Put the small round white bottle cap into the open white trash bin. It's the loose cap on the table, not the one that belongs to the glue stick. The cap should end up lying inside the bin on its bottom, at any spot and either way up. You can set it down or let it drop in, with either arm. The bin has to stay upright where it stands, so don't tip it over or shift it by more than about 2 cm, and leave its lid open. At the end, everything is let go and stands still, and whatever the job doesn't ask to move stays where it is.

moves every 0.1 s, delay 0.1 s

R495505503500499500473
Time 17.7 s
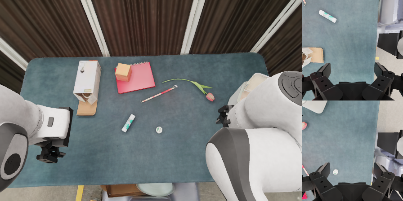C566 R559644279500600500505500400085e563559160 L436642276500600500502500400085e437559158

R490510506500499500473
R475524513500496500477
R462538520500495500487
R449553525499493500500
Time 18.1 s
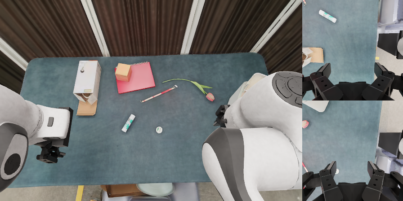C566 R556646281500600501507501400059e563558163 L436642276500600500502500400085e437559158

R442563528498493501500
R441568530497493501500
R441571531497493501500
R444572531497494501500
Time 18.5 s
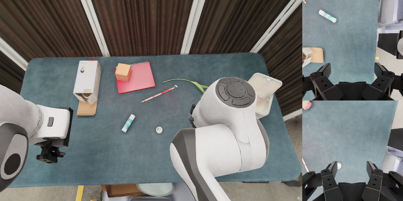C566 R540661288500600502516502401058e561553178 L436642276500600500502500400085e437559158

R444572531497494501500
R446574531497494501500
R449577531498493501500
R456579528498494500500
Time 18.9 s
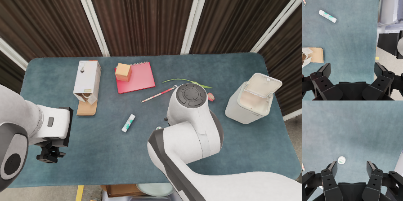C566 R525681295500600502524502403058e557552202 L436642276500600500502500400085e437559158

R462580525498494500500
R472572520498496500500
R479564516
R487548512
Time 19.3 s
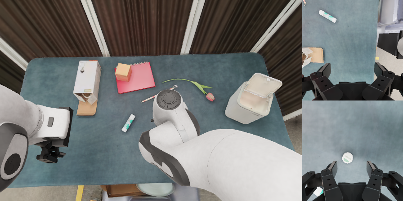C566 R515701300499600501530501405058e551557225 L436642276500600500502500400085e437559158

R492534509
R496520507
R498511506
R499506504
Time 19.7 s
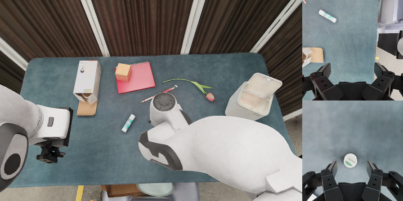C566 R512711302499600499531500405058e549562235 L436642276500600500502500400085e437559158

R499505503
R499505502
R499505502
R499505502
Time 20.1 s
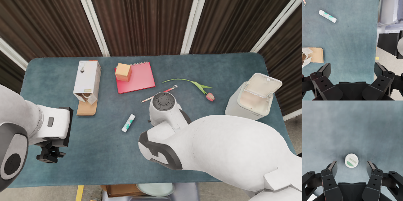C566 R512711302499600500531500405058e549563235 L436642276500600500502500400085e437559158

R500504502
R500503501
hold
hold
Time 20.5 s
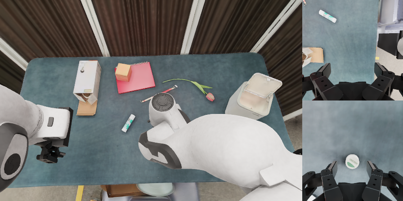C566 R512712303499600500530500405058e548563236 L436642276500600500502500400085e437559158

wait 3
R501506499
R501513499
R501515499
R501514499
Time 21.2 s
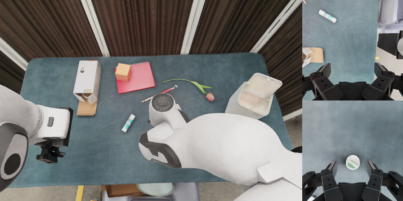C566 R512714303500600500531500405058e548564237 L436642276500600500502500400085e437559158

R500510499
R500505501
R500502501
R500501501
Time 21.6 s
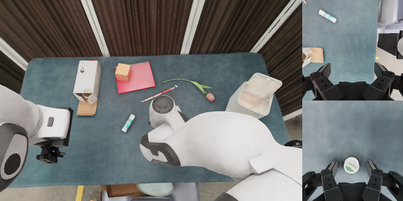C566 R512717302499600500531500405058e547565239 L436642276500600500502500400085e437559158

R500501501500500500460
R500501501500500500460
R500501500500500500460
R500501500500500500460
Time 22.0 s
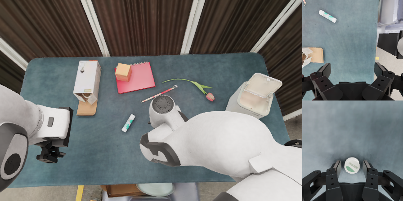C566 R512717303499600500531500405039e547566239 L436642276500600500502500400085e437559158

R500501500500500500466
R500501500500500500472
R500501500500500500472
R500501500500500500472
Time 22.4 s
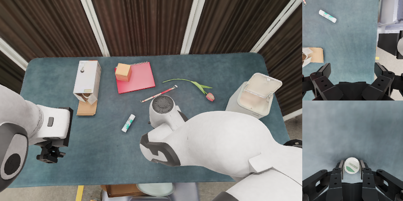C566 R512717303500600500531500405028e547565239 L436642276500600500502500400085e437559158

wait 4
R501492500
R501484500
R512462502
R522441503500498500490
R543427504499493500490
R558420503499487500490
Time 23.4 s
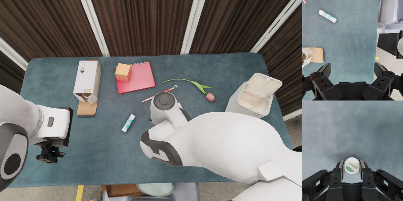C566 R515711306500600501531501405028e549563235 L436642276500600500502500400085e437559158

R572425500498483500490
R579434497498480500490
R582445495498478501490
R582452496497478501490
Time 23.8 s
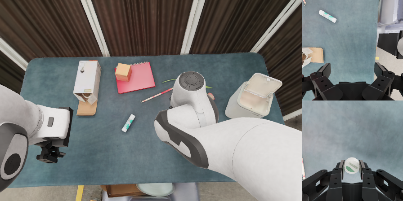C566 R532693312501600502543502410028e556556223 L436642276500600500502500400085e437559158

R582458496497477501490
R580461499497477502490
R579463502497477502490
R578464505497477503490
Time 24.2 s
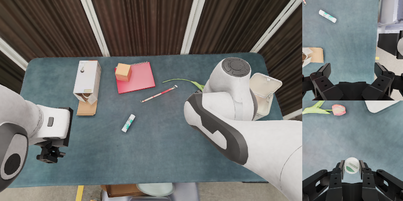C566 R563680316502600502563500423028e562553215 L436642276500600500502500400085e437559158

R578465507498477503490
R578467508498477503490
R575472509497478503490
R573477511497479504490
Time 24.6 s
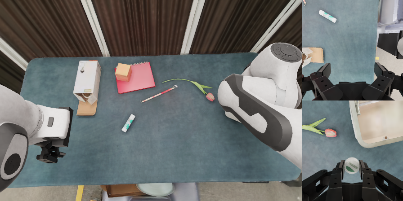C566 R589671319503600502578499438028e566554215 L436642276500600500502500400085e437559158

R563493511497483504490
R554507511497487504490
R535525508497491505490
R520537507497494505490
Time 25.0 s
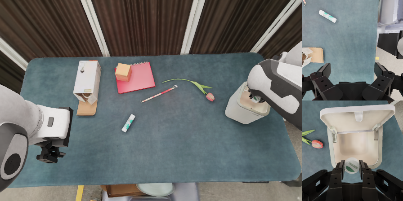C566 R611669323504600501586497450028e570556221 L436642276500600500502500400085e437559158

R507534506499496505490
R500527505500497504490
R497512504501497504490
R496501503502497504490
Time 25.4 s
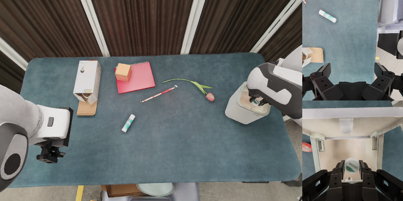C566 R616680324504600498588496452028e573559229 L436642276500600500502500400085e437559158

R495494503502498504490
R495492502502498504490
R494493501502498504490
R494494500502498505490
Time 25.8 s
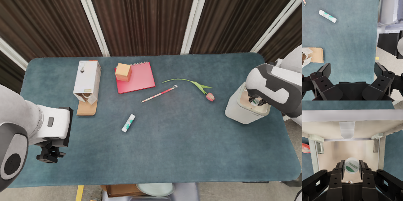C566 R616681324503600499588496452028e573560230 L436642276500600500502500400085e437559158

R495494499501499504490
R496495498
R496495497
R496496497
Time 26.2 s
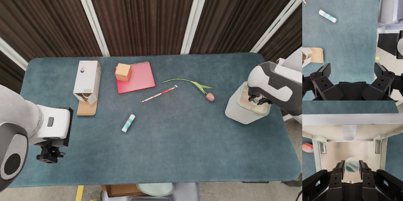C566 R616680325501600500588500453028e573560230 L436642276500600500502500400085e437559158

R497497496
R498499496
R499500497
R499501498
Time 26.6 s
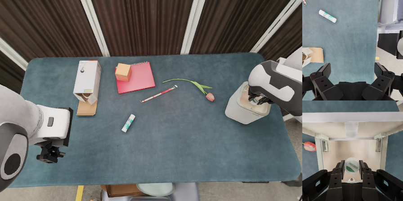C566 R615679325500600500589500453028e573559229 L436642276500600500502500400085e437559158

R500501498
hold
hold
R500501499500500500522
R500500500500500500522
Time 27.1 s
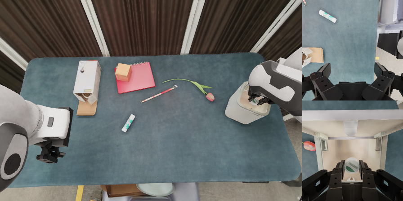C566 R615679324500600499588500453028e573559229 L436642276500600500502500400085e437559158

R500496500500500500522
R500492500500500500514
R500475500
R500460500
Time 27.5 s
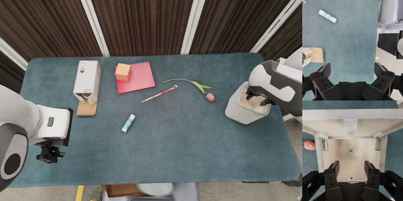C566 R615678324499600499588500453050e573559228 L436642276500600500502500400085e437559158

R501446501
R502438502
R503446502500500498535
R504457502500500498535
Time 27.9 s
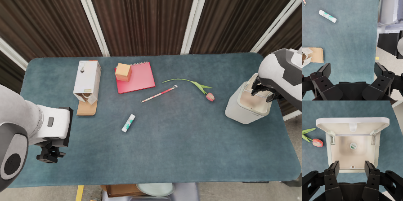C566 R614664324498600500589502454052e572556222 L436642276500600500502500400085e437559158

R505476501499500498531
R506490501498500498522
R506499502498500497512
R507502502498500497500
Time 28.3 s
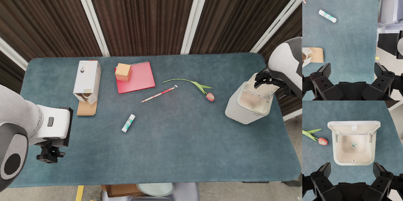C566 R613655324497600501589503454083e570555218 L436642276500600500502500400085e437559158

R507502502498500497500
R507502502498500497500
R506502503
R505501504
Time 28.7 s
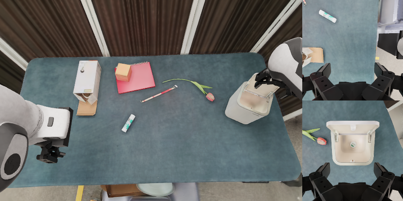C566 R614655323498600501589502454085e570555218 L436642276500600500502500400085e437559158

R503501504
R502501503
R500500502
hold
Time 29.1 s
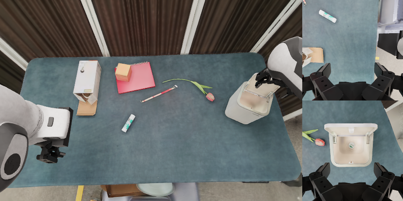C566 R615656324500600500589500454085e571555219 L436642276500600500502500400085e437559158

hold
hold
hold
hold
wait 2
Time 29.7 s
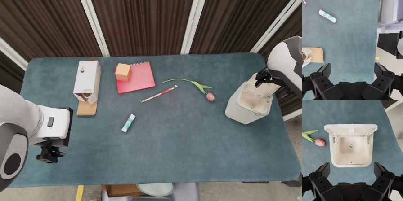C566 R615656324500600499589500454085e571555219 L436642276500600500502500400085e437559158

hold
hold
hold
hold
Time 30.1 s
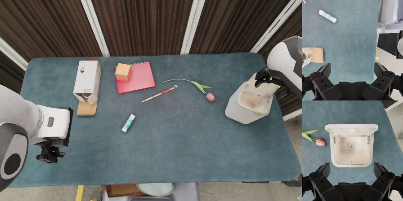C566 R615656325500600499589500454085e571555219 L436642276500600500502500400085e437559158

hold
hold
hold
hold
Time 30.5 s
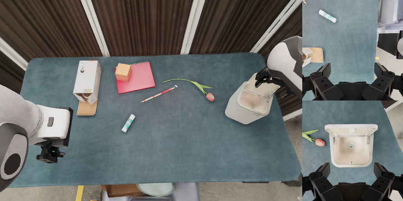C566 R615656324500600499589500454085e571555219 L436642276500600500502500400085e437559158

done
